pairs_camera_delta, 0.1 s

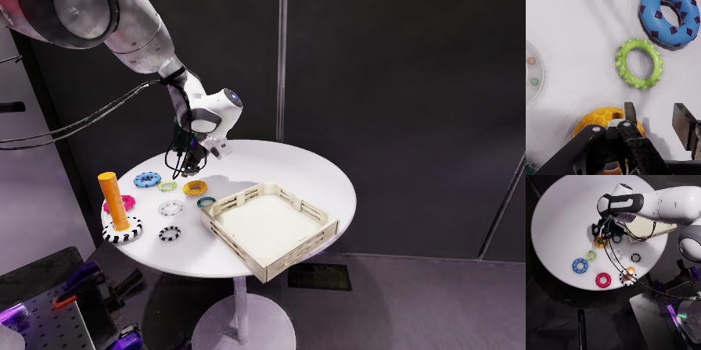R -274 -17 959, -57 58 58, -16 -77 62, 37. Camera 528, 0 -88 -48

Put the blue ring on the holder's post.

position x=-38 y=+1 z=-5 rotation rx=+11.4 ry=-1.4 rz=-7.1 grip=-1
